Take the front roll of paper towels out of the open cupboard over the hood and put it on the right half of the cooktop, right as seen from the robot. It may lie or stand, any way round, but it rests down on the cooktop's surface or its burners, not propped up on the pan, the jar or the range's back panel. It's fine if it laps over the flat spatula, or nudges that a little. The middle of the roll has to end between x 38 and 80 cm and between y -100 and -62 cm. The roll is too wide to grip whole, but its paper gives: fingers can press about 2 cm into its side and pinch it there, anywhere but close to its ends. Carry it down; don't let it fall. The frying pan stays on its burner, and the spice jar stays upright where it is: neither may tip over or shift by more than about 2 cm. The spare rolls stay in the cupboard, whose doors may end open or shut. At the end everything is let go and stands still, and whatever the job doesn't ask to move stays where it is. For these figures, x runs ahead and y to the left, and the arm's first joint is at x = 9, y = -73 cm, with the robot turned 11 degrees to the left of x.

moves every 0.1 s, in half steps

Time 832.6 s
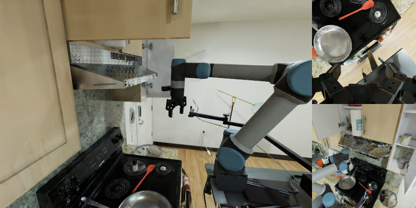C515 R532570446499600502576499565085

R497482498503498505477
R495466496507496511477
R488428493514492524477
R483396489521488535490
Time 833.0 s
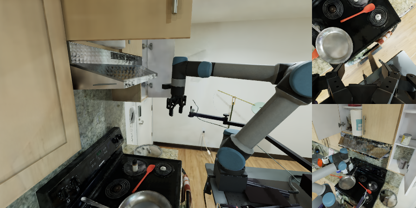C515 R532566446495600505575501566066

R477354484529482547491
R472322480536478557500
R467298477540476562500
R466284475543474568500
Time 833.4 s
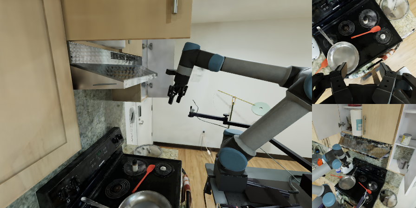C515 R528547444473595517569507572062

R464276474543474571500
R463274473545474572500
R461272472545474572500
R460270470545474572500
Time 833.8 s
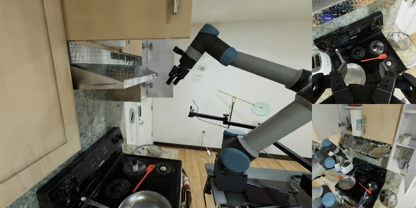C515 R523520441444578528557512581062

R458270469545472572500
R457270468545472572500
R454272468545472572500
R451272468545474572500
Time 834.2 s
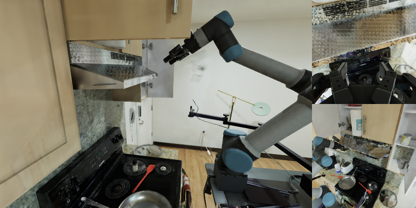C515 R517492438421551533544511589062

R443276469545474572500
R435278469545474572500
R430300469542476566500
R426320471538476561500
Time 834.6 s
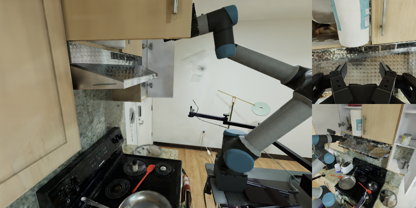C515 R510465435407519530532505595062

R429360477528482545500
R434396480519488531500
R452434487512492517500
R466464491505496509500
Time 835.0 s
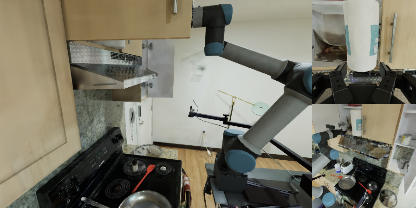C515 R502451432403502526526500597062

R481482495
R490494497
R494498498
R496500499
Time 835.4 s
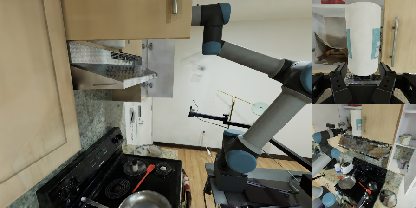C515 R501449432403500525525500597062

hold
hold
hold
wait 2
R484494510500496500500
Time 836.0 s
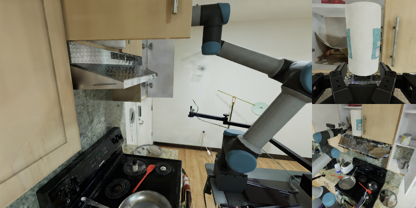C515 R500449432403500525525500597062

R467488522500490500500
R438478540500482500500
R414472554500474500500
R393468560500470500500
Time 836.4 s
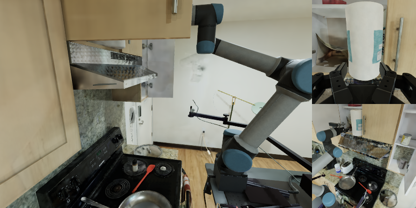C515 R494447435402500518518500598062

R379468562500468500500
R369474554500472500500
R363480544500480500500
R367488532500488500500
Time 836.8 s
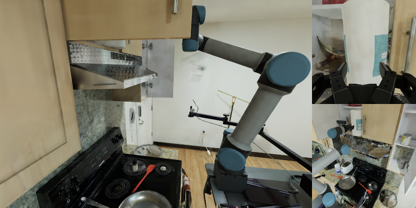C515 R478444442400500507507500600062

R372492523500492500500
R388496513
R404498508
R424500506
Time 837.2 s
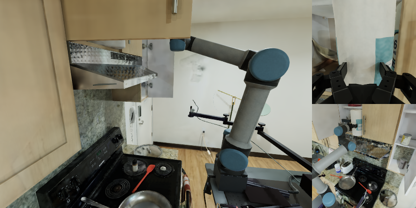C515 R464443444400500504504500600062

R439500503
R460500502
R474500500
R487500500
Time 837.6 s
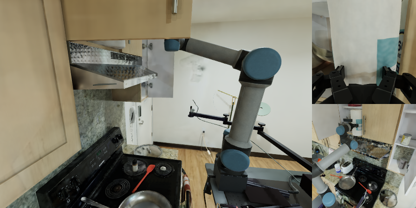C515 R458443444400500504504500600062

R494500501
hold
hold
hold
hold
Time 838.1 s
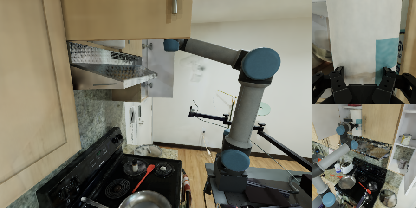C515 R458443444400500504504500600062

R498500499500500500460
R497500500500500500460
R497500500500500500460
hold
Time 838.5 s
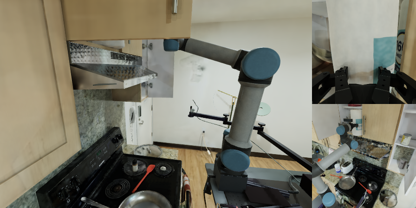C515 R458443444400500504504500600044

R500500500500500500460
R500500500500500500460
R502492497500500500460
R504486495500500500460
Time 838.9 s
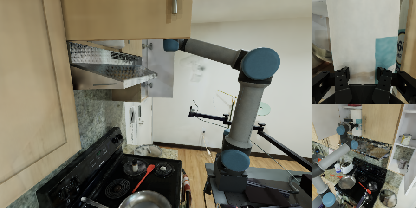C515 R458443444400500504504500600038

R524482486500502500461
R546478478500502500462
R575480470501502498463
R601482466501504498463
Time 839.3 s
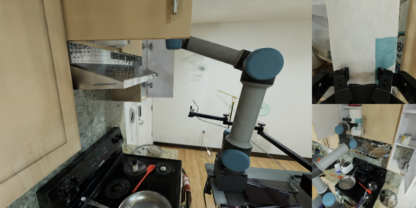C515 R461441442400501505505501600037

R617486463501506496490
R624490463501508493490
R611492471501508493490
R594494475501508493490
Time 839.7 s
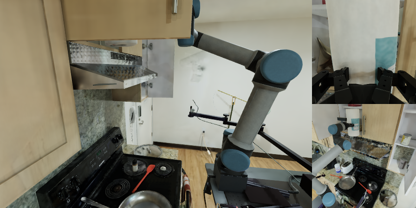C515 R475440438400504507507500600037

R567496484501506496490
R543496491
R527498496
R517498498
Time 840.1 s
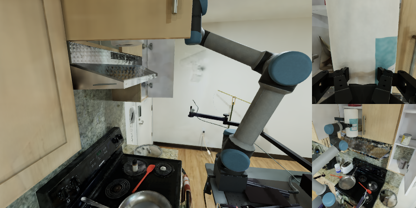C515 R480440436401505509509500600037

R511498499
R508496499
R507496501
R504498501
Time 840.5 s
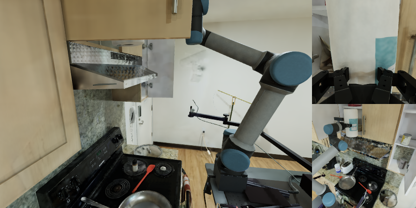C515 R481440436401505509509500600037

hold
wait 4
R521500493499502494490
R544500487499506492490
R587504477498514483490
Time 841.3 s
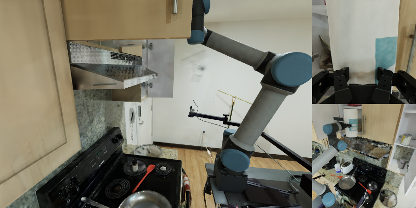C515 R484440436401507511511500599037

R623508468497520475490
R661522459493532461490
R688534453489540450490
R700560452483550438490
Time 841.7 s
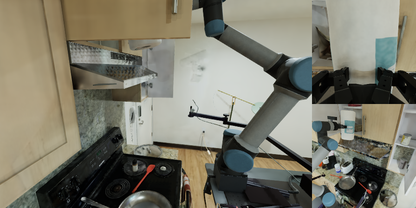C515 R500442431405522522522501597037

R703580455478556428490
R691610463472560423490
R675632471467564423490
R650658482463564424490
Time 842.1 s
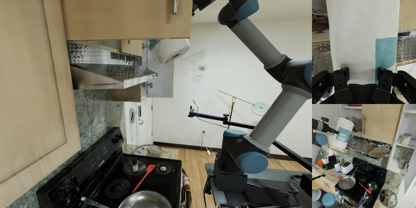C515 R523455426424553538546503589037

R627680491458566428490
R600698500456564434490
R579712510453562440490
R559722516454558448490
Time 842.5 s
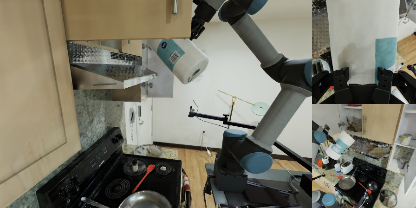C515 R536479426454578542568501573037

R544728522455554454490
R530732527458550459490
R519732531459548465490
R509732533464542468490
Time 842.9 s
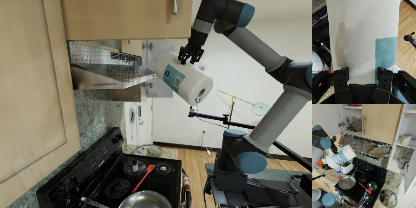C515 R539506429477591534582499557037

R504732537467540471490
R497732539470534473490
R492732542472530475490
R488732544476526476490
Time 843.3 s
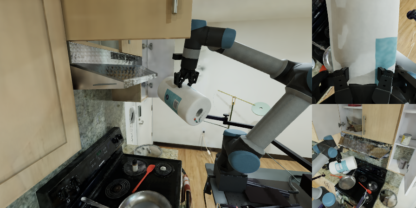C515 R539534434493597524590496544038

R485732544479522475490
R481730546483518476490
R478730549486516476490
R473728553489512476490
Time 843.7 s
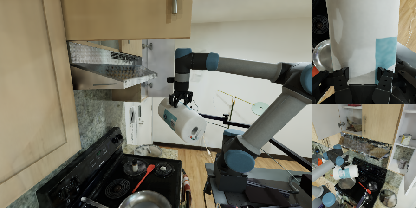C515 R536561440504599517592490537038

R471728556490510474490
R469726562493508474490
R468724566494506472490
R463720575495504471490
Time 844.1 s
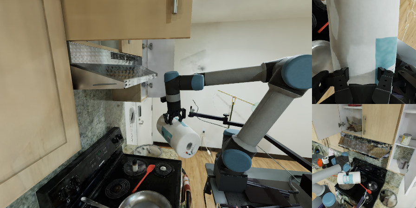C515 R532588447515598513592482534038

R462716582497504472490
R458708597499502469490
R455702607501502470490
R453692623503502467490
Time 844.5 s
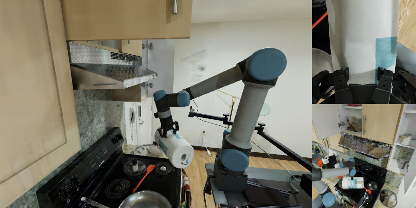C515 R527613459526596513590471533038

R451684635505502468490
R450676647507500469490
R450670655508500471490
R457674653507500475490
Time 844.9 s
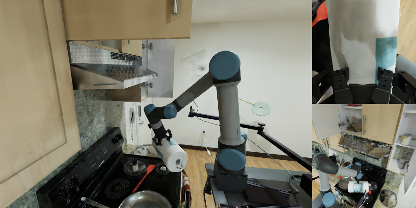C515 R520634476538591515586459532037

R464678651506500477490
R476678632504500483490
R484676616503500487490
R493662586502500491490
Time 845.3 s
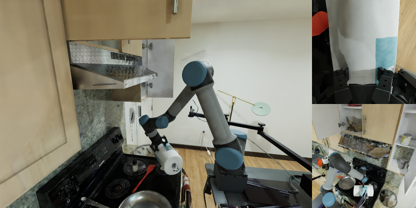C515 R517655492545588517582452531037

R497650564502500494490
R499624543
R502602527
R500576516
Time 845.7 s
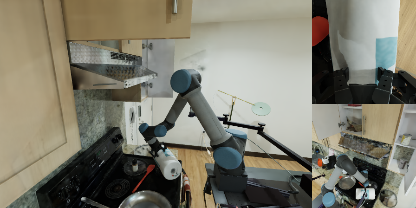C515 R516670498546587518581450530037

R501556508
R502538504
R502524501
R502514501
